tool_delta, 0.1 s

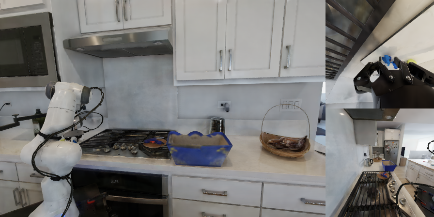R -777 480 1288, -22 90 38, -87 0 -49, 47. Camera 519, 0 17 99, 100 3 0

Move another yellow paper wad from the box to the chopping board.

R499500490500500500501
